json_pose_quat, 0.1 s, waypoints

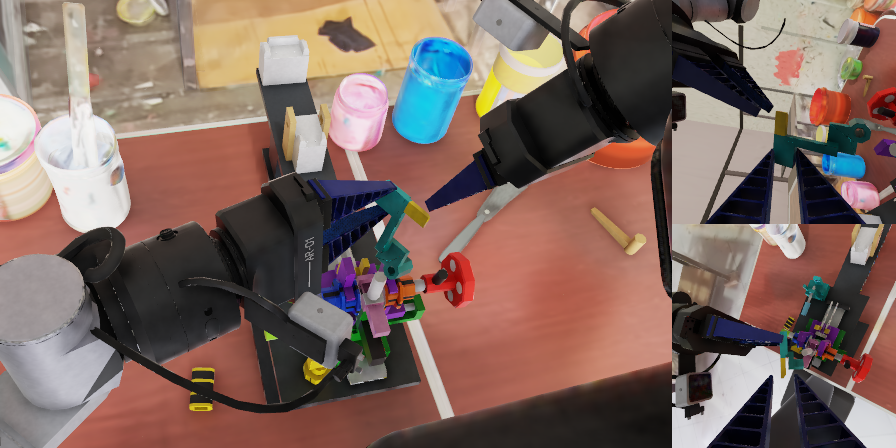R 292 -27 432, 22 52 -82, 36 -83 -43, 23. L 319 8 398, 22 -98 -1, -20 -3 -98, 23. Camera 38 198 856, 49 -26 -83, -28 -95 14
{"right": {"position": [0.292, -0.027, 0.432], "rotation": [0.252, -0.943, -0.151, -0.156], "gripper": 0.023}, "left": {"position": [0.319, 0.008, 0.398], "rotation": [0.005, -0.150, 0.696, -0.703], "gripper": 0.023}}

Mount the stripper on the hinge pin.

{"right": {"position": [0.296, -0.017, 0.418], "rotation": [0.252, -0.943, -0.150, -0.155]}, "left": {"position": [0.319, 0.008, 0.397], "rotation": [0.005, -0.149, 0.696, -0.702], "gripper": 0.000}}
